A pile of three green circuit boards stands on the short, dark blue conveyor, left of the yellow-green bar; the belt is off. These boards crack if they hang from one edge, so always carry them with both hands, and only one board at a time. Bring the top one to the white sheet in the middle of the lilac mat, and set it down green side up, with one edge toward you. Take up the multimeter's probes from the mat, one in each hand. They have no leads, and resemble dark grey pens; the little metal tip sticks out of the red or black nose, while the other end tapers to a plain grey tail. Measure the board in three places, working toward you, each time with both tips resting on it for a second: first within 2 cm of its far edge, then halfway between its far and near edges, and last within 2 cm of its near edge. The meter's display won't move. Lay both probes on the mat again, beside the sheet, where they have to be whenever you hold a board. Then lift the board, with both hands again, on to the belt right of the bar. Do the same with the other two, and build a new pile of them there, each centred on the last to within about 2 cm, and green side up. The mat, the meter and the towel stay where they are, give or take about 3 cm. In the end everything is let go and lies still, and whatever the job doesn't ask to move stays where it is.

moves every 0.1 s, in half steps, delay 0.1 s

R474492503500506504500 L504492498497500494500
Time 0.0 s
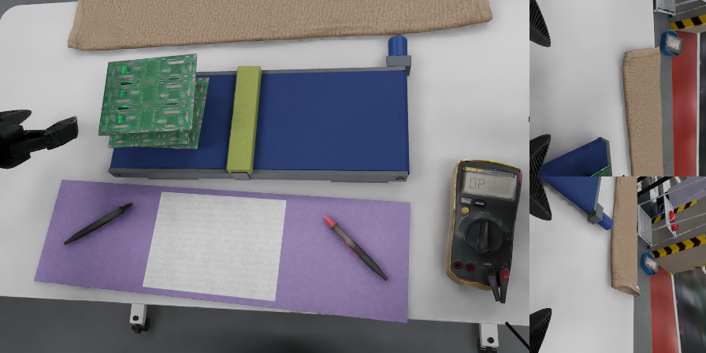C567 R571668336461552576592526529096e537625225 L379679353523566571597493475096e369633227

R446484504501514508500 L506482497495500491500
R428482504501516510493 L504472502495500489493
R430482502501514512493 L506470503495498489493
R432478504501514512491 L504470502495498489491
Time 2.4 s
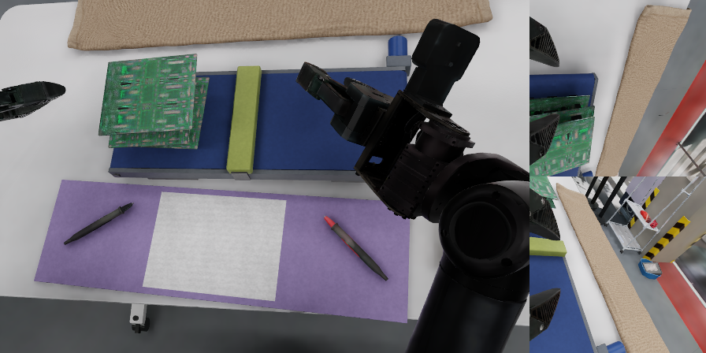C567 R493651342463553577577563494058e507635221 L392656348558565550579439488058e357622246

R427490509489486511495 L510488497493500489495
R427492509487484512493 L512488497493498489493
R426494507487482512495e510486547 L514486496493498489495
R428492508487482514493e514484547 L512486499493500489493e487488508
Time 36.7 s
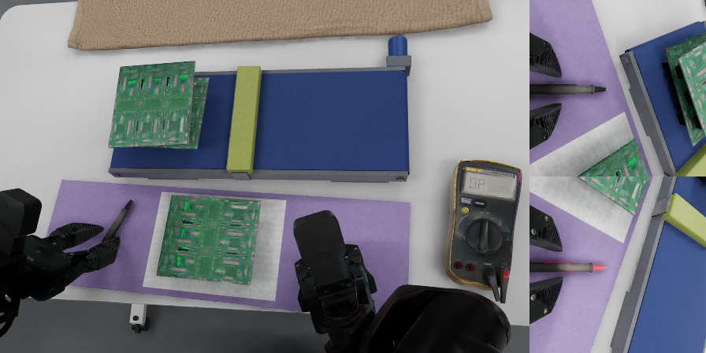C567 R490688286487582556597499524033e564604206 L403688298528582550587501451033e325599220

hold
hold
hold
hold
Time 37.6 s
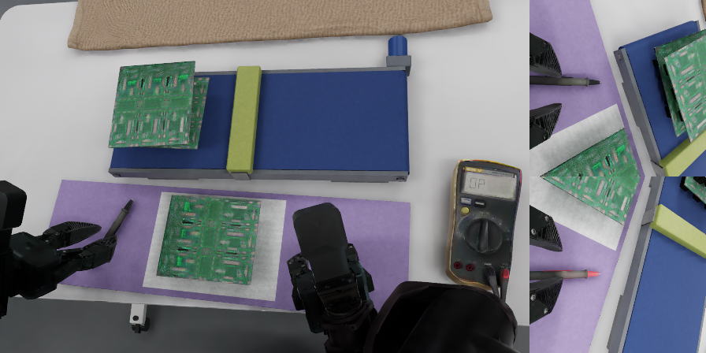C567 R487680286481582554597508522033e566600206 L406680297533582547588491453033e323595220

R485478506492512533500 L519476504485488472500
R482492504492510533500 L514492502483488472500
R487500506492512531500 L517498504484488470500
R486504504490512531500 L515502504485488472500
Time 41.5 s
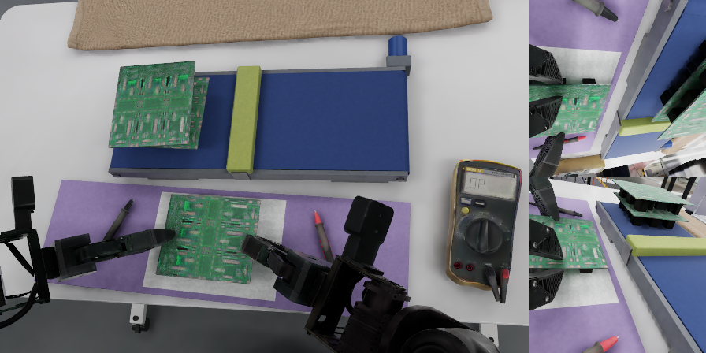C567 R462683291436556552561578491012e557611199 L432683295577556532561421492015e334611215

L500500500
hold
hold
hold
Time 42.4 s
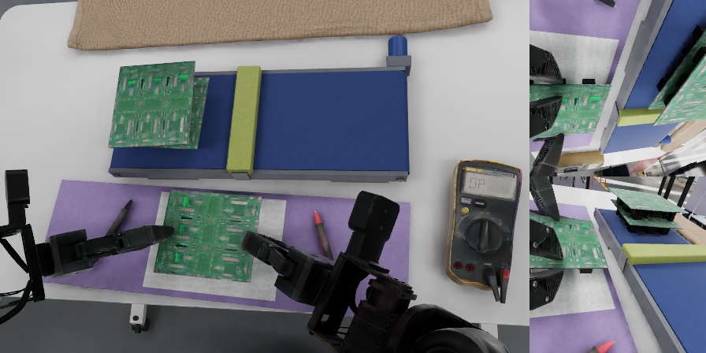C567 R464676291436557552561578490012e561606199 L434676295576557532562422492016e333610216

R551416504 L553418504
R533448504 L535448504
R510480503 L512480503
hold
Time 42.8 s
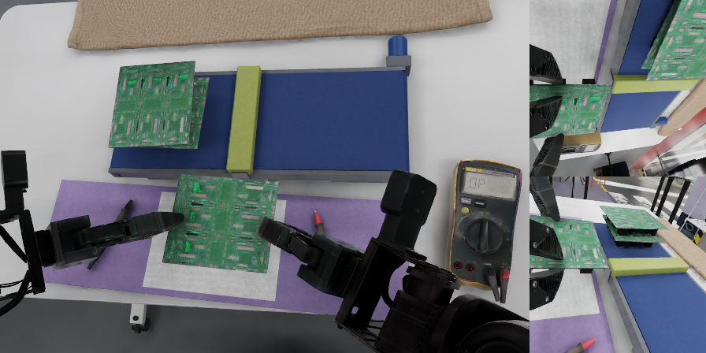C567 R472664292436556552562578491012e569594200 L442664296576556532561422492016e334612218

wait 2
R522498516 L524498515
R544498531500496502490 L546500531500498498490
R555498544 L557496540500496498490
R558498546 L557496540
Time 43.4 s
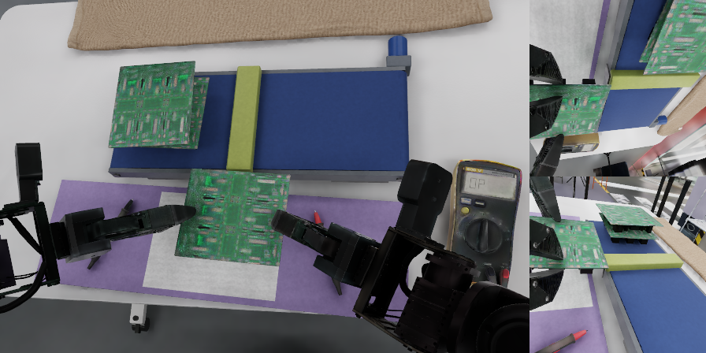C567 R477664295435556551561579491012e570592202 L447664299576557532562422492016e338616220

R556496546502498498490 L557496542502496498490
R556496548 L557496544
R554496550502498500490 L556496546
R552496552502498500490 L554494548500498500490
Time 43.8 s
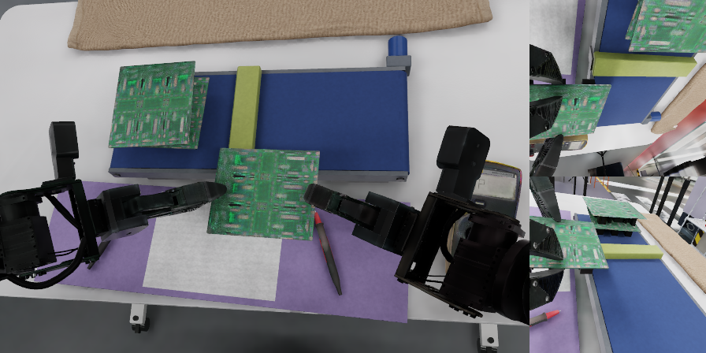C567 R488664303434556550562578492012e571590206 L458664307575556534562421494016e349623227

R551498554500498500490 L550494549
R549498557 L548496551502496498490
R545496559502498500490 L546496553
R545496561 L544496553500496500490
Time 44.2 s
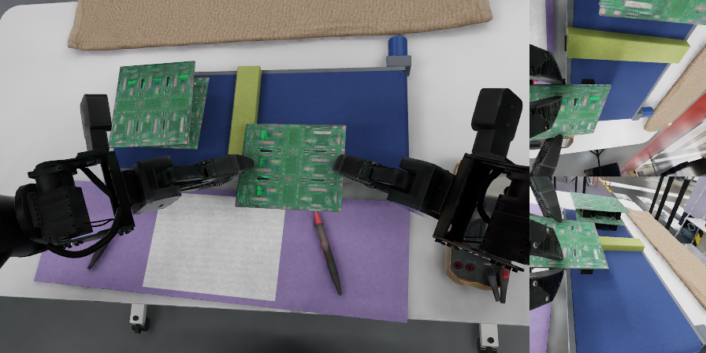C567 R498664313433557548562578494012e570592212 L468664316575556536562421495016e359627236

R542496564 L543494557
R542496564500498500490 L541496558
R540496566 L539496558502498498490e551500542
R538494568 L537494560502496498490e549496543
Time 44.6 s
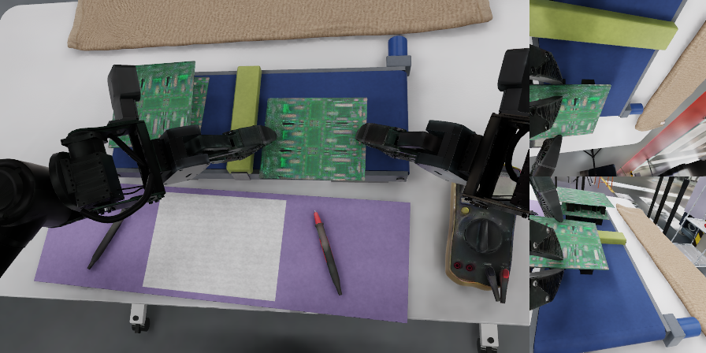C567 R506664324432557546562578495012e567596221 L476664326574557537562422496016e368627244

R536500566502500500490 L535500558
R533502559 L532502553
R523502544 L522502536500498500490
R513514527 L512514521
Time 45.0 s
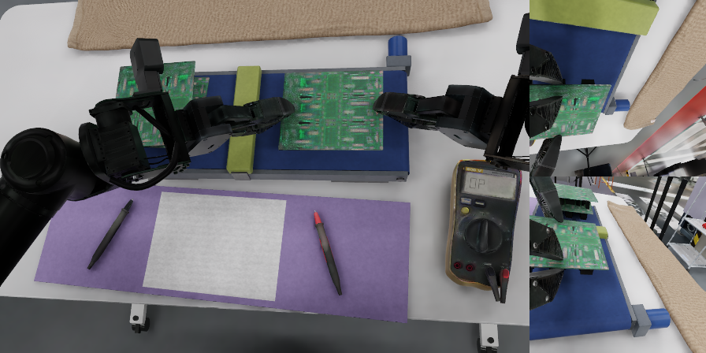C567 R513665334432556546562578496011e563598232 L482665337574556538562421496016e376626252

R508524515 L507524509
R505526509 L504528504
R505520509 L505520505e493492513
R503516510500500500490 L505516505e491490513
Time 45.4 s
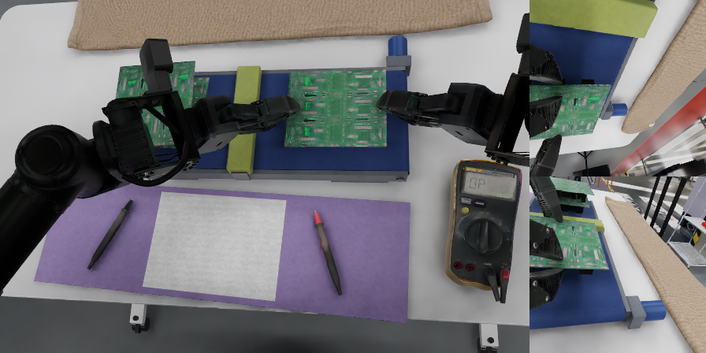C567 R514669336432557546562578496011e561599235 L484669339573556539562421497016e378626253

R501514508 L502512504
R501512506 L502512500
R500514504 L502514500
R502514504 L502514500
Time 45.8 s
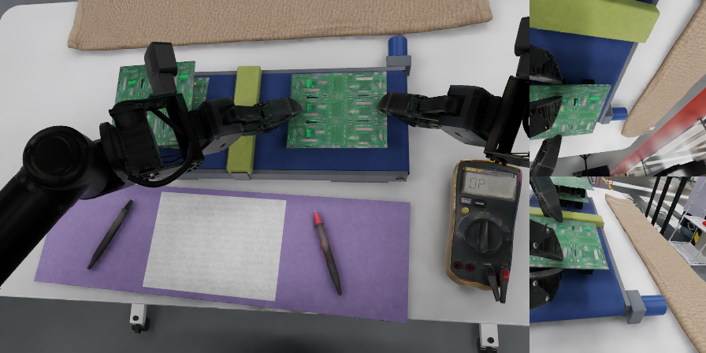C567 R514672337431556546562578496011e559600237 L484672339573556539562422497016e378625255

R502508504 L502508500
R500504504500500500515 L502504500500500500514e493494507
R500502504500500500515 L500504500500500500511e493494507
R500502502500500500513 L500502498500500500509
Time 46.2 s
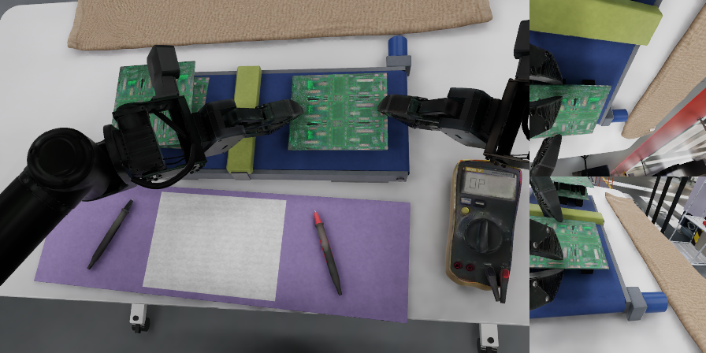C567 R514673337431556546562579496016e559600237 L484674339573556539562422497019e377624256

R504502504500502500506
R506502503
R504502502
hold
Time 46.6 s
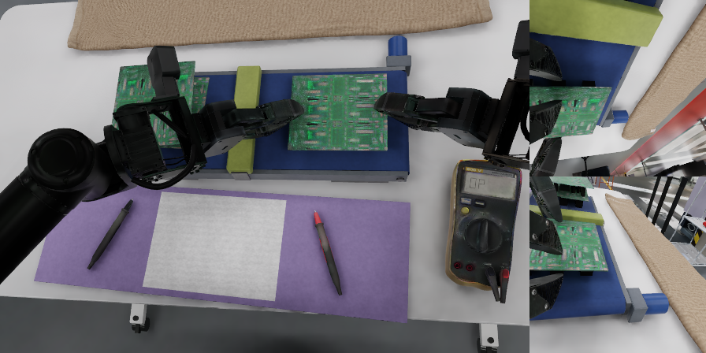C567 R514673337431556546561579496025e559600237 L484674339573556539562422497025e377624256

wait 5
R522480499 L476480501
R544460497 L452460504
R541428503 L433432510
R519408506 L432412508
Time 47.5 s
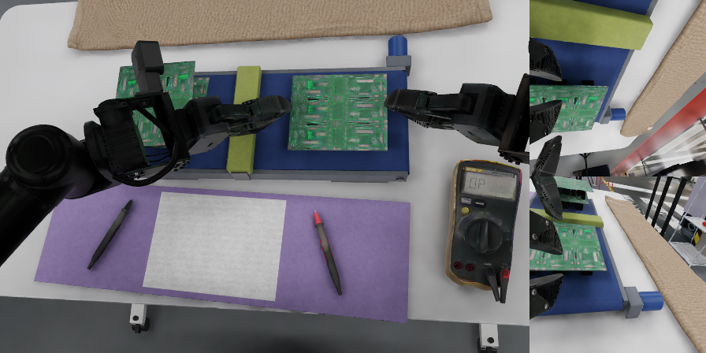C567 R519669337431556546561579495025e561598237 L478668339573556538562421498025e372623255

R489416505 L433420510
R475434507 L433438510
R452468504 L428470508
R440492503500496500500 L428488508
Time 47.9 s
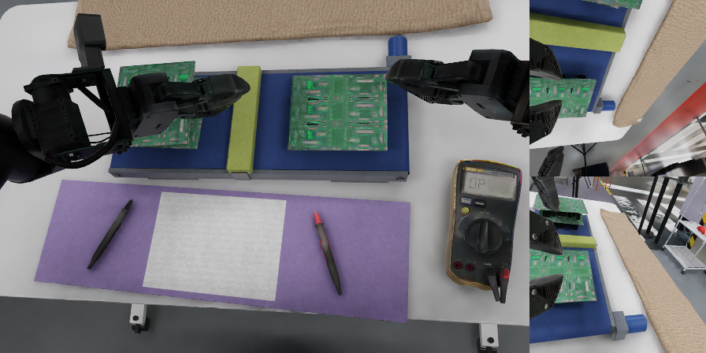C567 R516654338431556547561579496025e564594235 L465654340574556538561421497025e361620254

R430502502500496500505 L428500506500498502505
R426500505500498500505e478532505 L430500506500498500505e468492482
R426500503500498500505e476534505 L430500506500498500505e470492481
R426498505 L427502509
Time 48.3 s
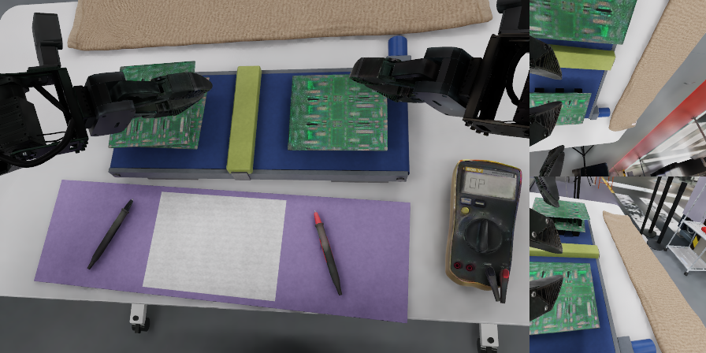C567 R504654339432557546562578496029e561599236 L451653341573556539561421497029e353617252

R428498506500496502500 L425502509
R428498504 L427504509
R426498507 L427504509500496502500
R426496507 L427504509
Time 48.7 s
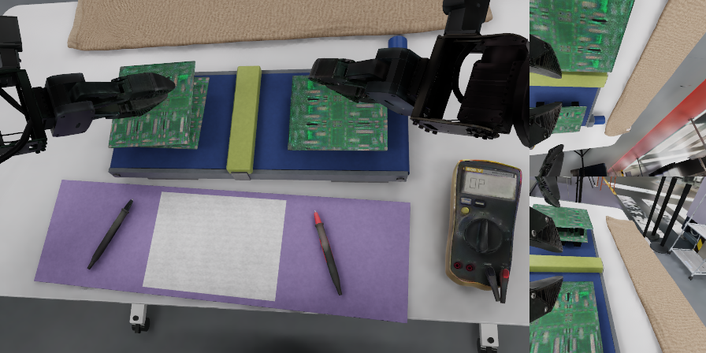C567 R490654341431557545562578496031e556604238 L437653343573556540561421497031e346613249

R426498505 L428502506
R426500503 L426502507
R426500503500496502505 L426502507500498500505
R426500503500496502505 L425504509498496500505
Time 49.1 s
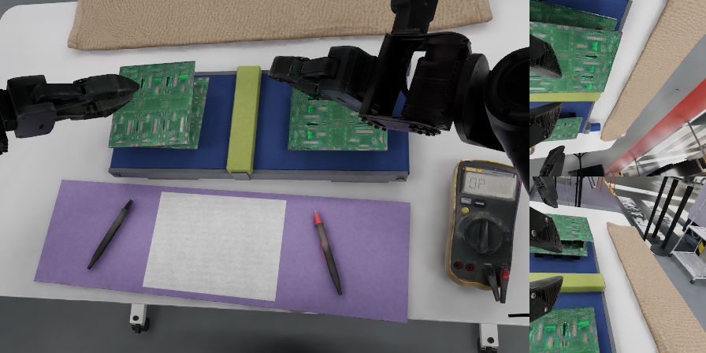C567 R476654343431557545562578497031e551608240 L423653343573555540561421498031e340608247

R428498506502496500505 L425504509498496502505
R428496506 L427502509
R432502506 L440508507
R442506505e461522513 L457510507
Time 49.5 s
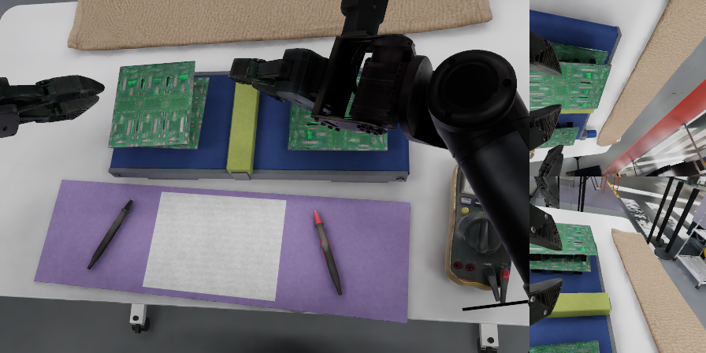C567 R463654344430556544562579498036e545611244 L410654344572556541562421499036e335604246

R454506503e467518510 L470508505
R474504501 L482504504e502504498
R482508500 L490506503e504508498
R482512500 L494508503
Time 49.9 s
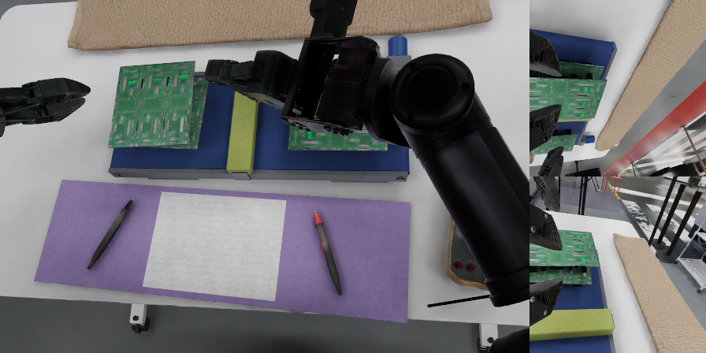C567 R455655345430556544562579499036e539614245 L404655345572556541562422499037e334603245

R478512499 L494510501
R482510498 L494508501
R484508500 L496508500
R484508500 L496508500
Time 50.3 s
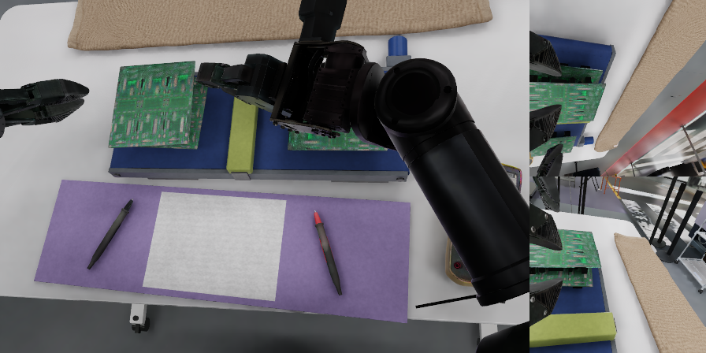C567 R452657345430556544562579499036e537615246 L403657345572556541562422499037e335603245

R484508500 L498508498
R486506500 L498508498
R492504499 L500506500
R496502498 L500506500
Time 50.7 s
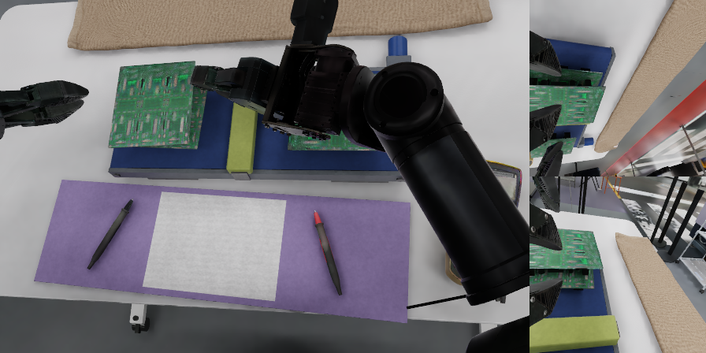C567 R449658345430556544562579498036e536616246 L402658345572556542562422499037e335603245

hold
hold
hold
hold
hold
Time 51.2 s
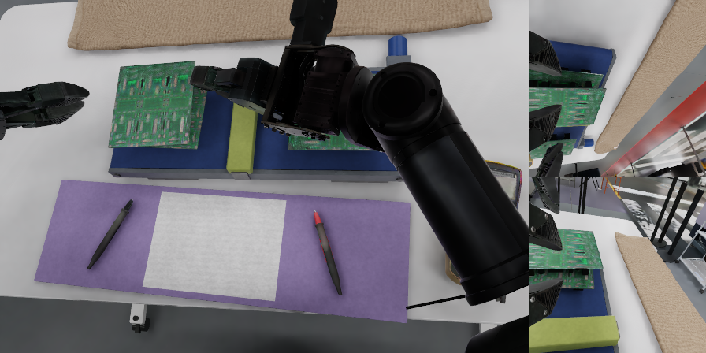C567 R449658345430556544562579499036e535616246 L402658345572556541562422499037e335604246

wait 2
R484512498500502500492 L518510500500502500491
R471522495500504500492 L530520500500504500491
R464524488498502500493 L536522500500504498493
R477518491 L524516501
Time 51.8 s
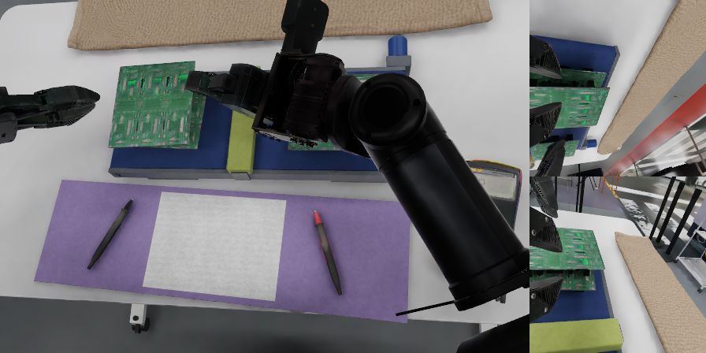C567 R446661345430556545562579498030e533618246 L406661345572556540562422498030e337605247

R482514498 L518512500
R486514500 L514512500
R486512500 L514512498
R488510501 L514512496
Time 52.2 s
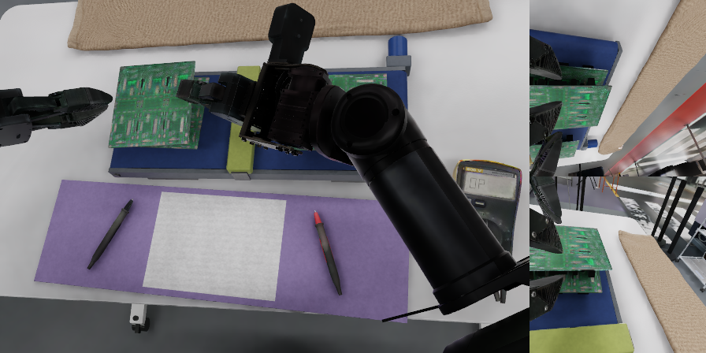C567 R442663344431556545562578497028e531619246 L410663346573556540562421498028e339607247

R488510501 L512512497
R490510501 L512512497
R490510501 L514512498
R494506501 L508510497
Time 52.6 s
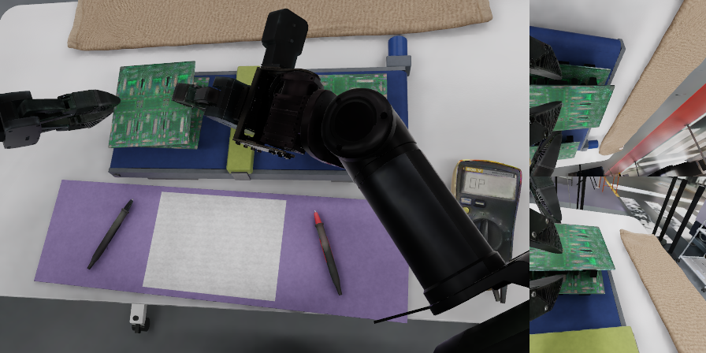C567 R439666344431556545562579497028e529620246 L412665345573556540562421498028e340608247

R498502500500502500471 L504506498500502500471
R500500502500502500471 L498502500500502500471
R500500500500500500480 L498500500500500500480
R498498500500500502488 L498504498500500502486
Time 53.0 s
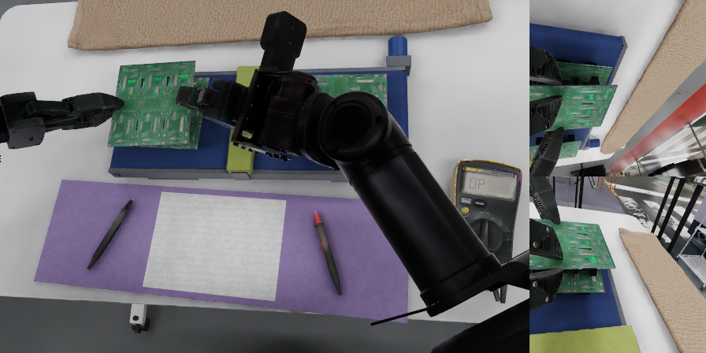C567 R439666344431556546562578497013e528620246 L413666345574555539561421497014e341609248

R498498500500500500488 L498504500500500502486
R498498498500500500488 L498504500500500502486
R500498500
R500498500
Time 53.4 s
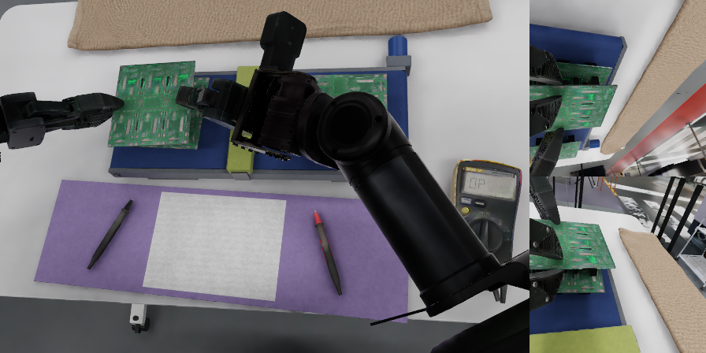C567 R439666344431557546562578496013e528620246 L413666345573555539561421497014e340609248

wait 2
R500486500 L500490498
R500476500 L500478498
R498460500 L498464500
R498454502 L498456502
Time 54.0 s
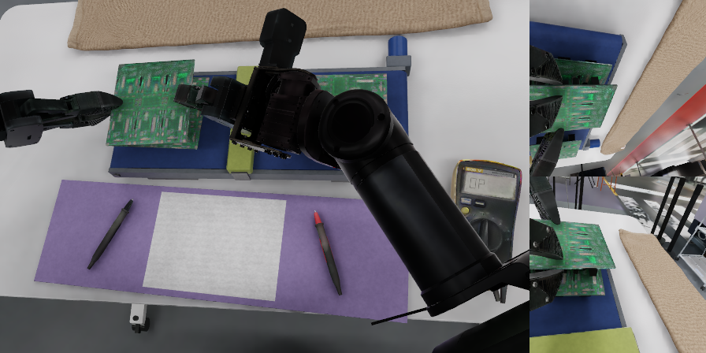C567 R439664344431557545562578496013e529620246 L413663345573556539562422497014e340608248

R498466502 L498470502
R498482504 L498486504
R498494502 L500496502
R498494502
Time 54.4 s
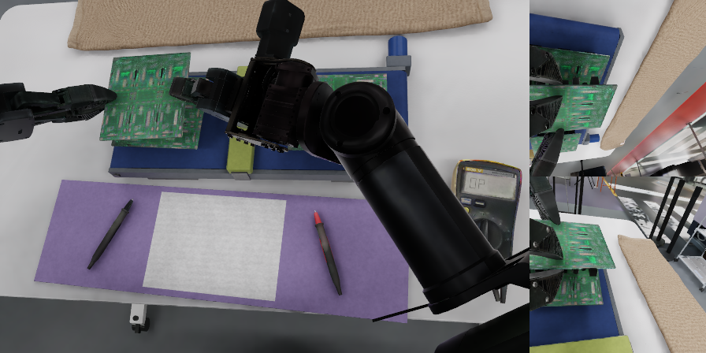C567 R439660344431557545562578496013e530620246 L413659345573556539562421497014e339607247

R498494502
R498494502
R498494502
R498496500
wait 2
R511498473 L511500473
R522500445 L522500447500502500490
R526508429498502500490 L526508430
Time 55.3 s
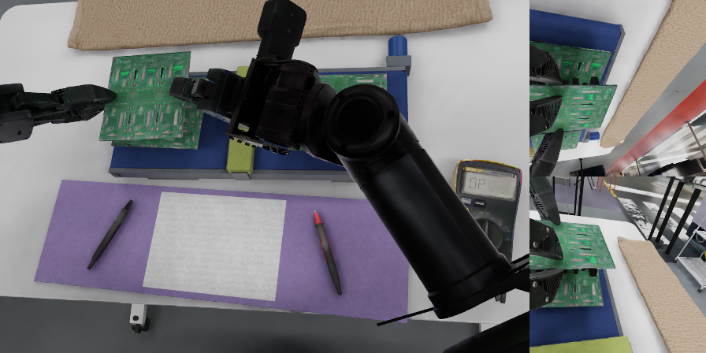C567 R441658342431556546562578497013e531620243 L415658343573555540561421497014e338607245

R526510427498504500490 L526510429498504500490
R526508427 L528508428
R526506427498504500490 L528506428498504500490
R526506427 L528506428
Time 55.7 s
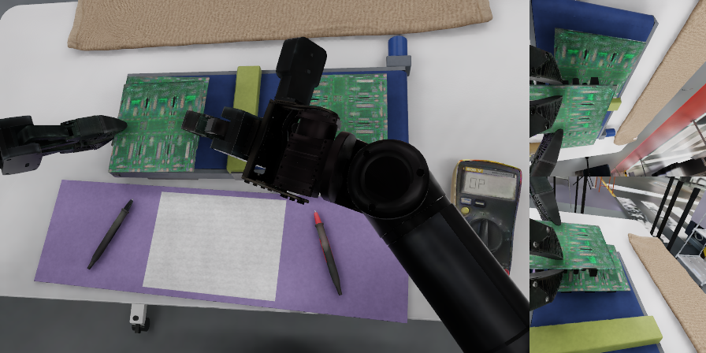C567 R446659328432556547562578495013e539622230 L420658330574556538562421496015e334608235

R526506427500502500490 L528506428498504500490
R526508427500502500490e527498422 L528506428498504498490
R525508425498504500490e525494421 L528506426498504498490
R525508425 L528506426498504500490
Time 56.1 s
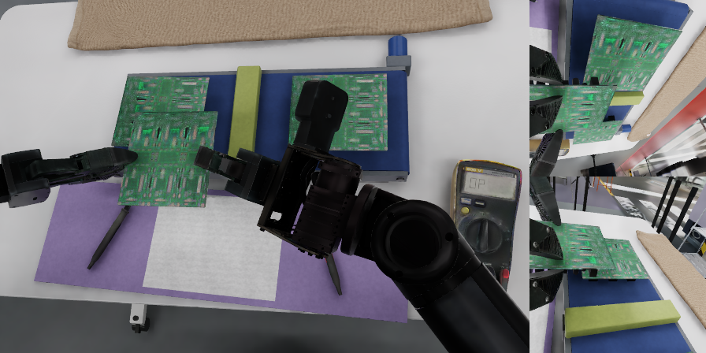C567 R451659314433556549562578494013e545621216 L425659317575556537561421495015e332608227

R526506427 L528504428500504500490e500506452
R526510427500502500490 L528508428500506500490e502508451
R526514427 L530512428
R523534435498502500490 L527530436
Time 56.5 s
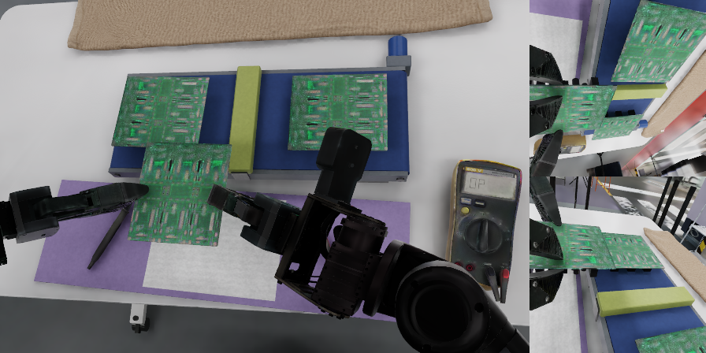C567 R456660301434556550561579493012e551617203 L430660304575556535562422492015e331608218

R520548443 L522546443498502498490
R511564460 L515562460
R506566479498502498490e483510476 L509562477
R501550490e482512486 L505546487
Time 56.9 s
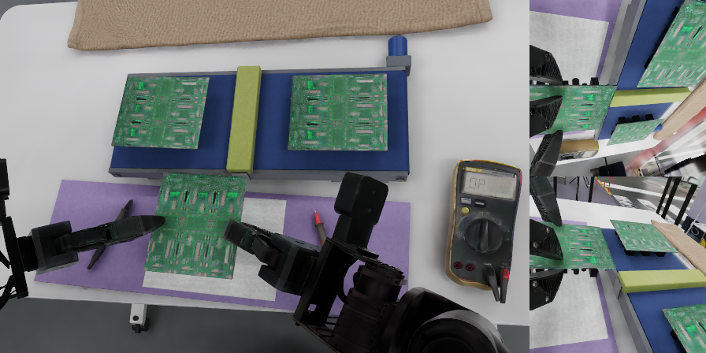C567 R459668292434556551561579493012e553614194 L433669296576555535561422491015e333610212

R501540494 L505536491
R502538498 L505534495
R500536498 L504532496
R500528500 L504524498
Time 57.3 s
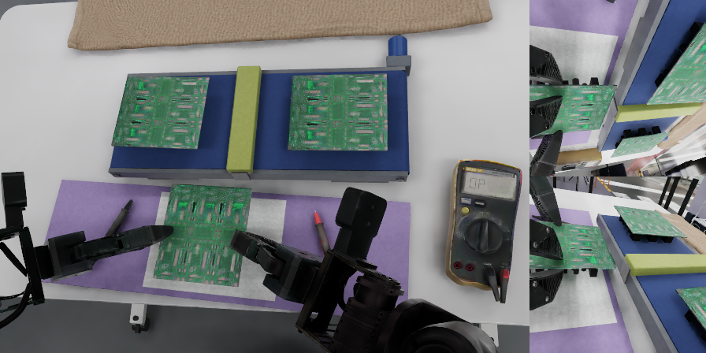C567 R460676291435556551561578492012e551616193 L434677295576556534561422492015e335613211

R500522500 L504518498
R500520500 L504514498
R500518500 L504514498
R502518500 L506514497
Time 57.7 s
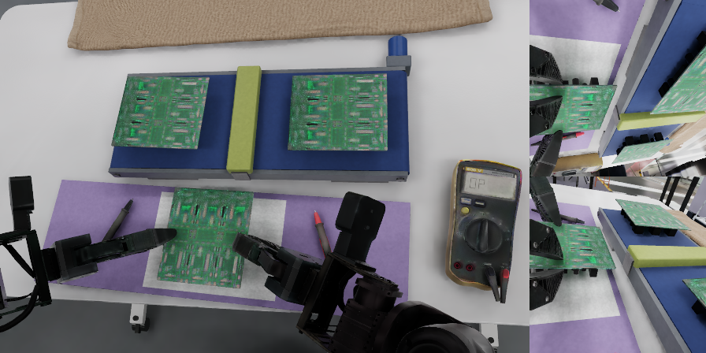C567 R459680291435556551561578492012e549617193 L433680295576556534562422492015e337614211

R502518498 L506514497
R500516498 L504512498
R500510500500500500514 L504506498498502498514
R500506500500500500514 L504502498498502500512
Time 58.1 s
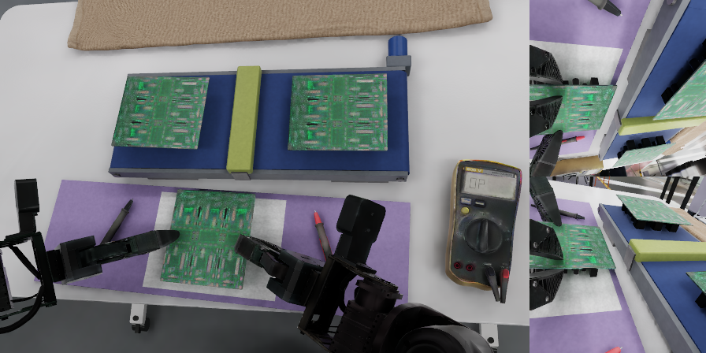C567 R460682291435556551561579492013e549618193 L434683295576556534561421492015e337615212

R500506498500500500512 L504500496500500500510
R504508498498500498506 L504496498
R506510497 L504496498
R506508499 L504496500
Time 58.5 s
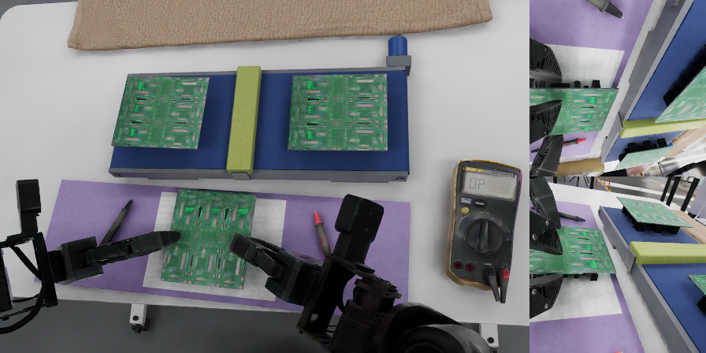C567 R459682291434556551561579492025e549618193 L434684295575557533562422492025e337615212

R506506499 L502496500
R504504500
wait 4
R522484495 L478484503
R543466493502500498500 L456466505
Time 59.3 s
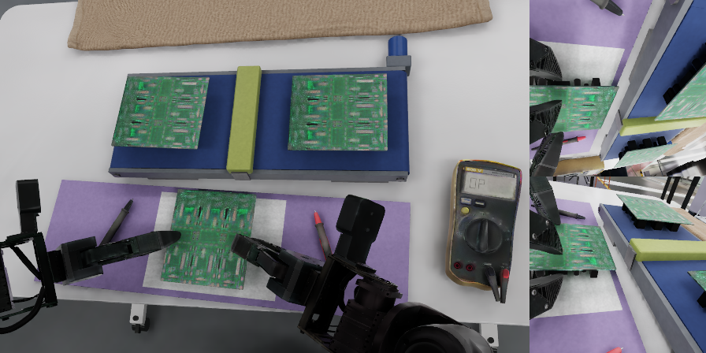C567 R460682291434556551561579491025e550617193 L434682294576556533561421492025e337614212

R551468490506496483500 L444472507508506515500
R545480487507492473500 L450482500513510529500
R535486486508490469505 L461488496516512532505
R533490486508488467505 L465492496518512530505
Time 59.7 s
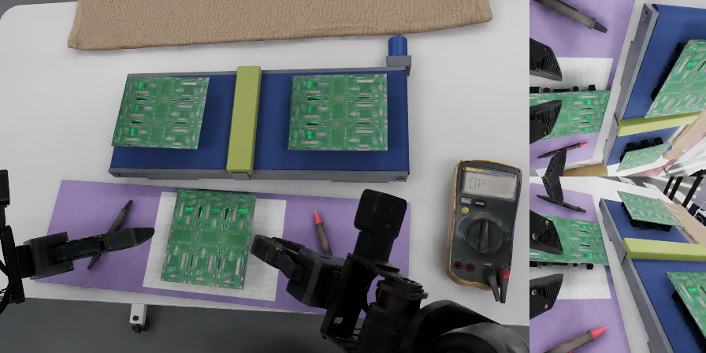C567 R470678290441563551572570496026e556610192 L424678295570563534570430485026e330607212

R528492485508488467506 L465494496518512530506
R529494487510488465500 L465496494518510532500
R527496487508488467500 L465500496518510532500
R526498485508488467500 L467502494516512532500
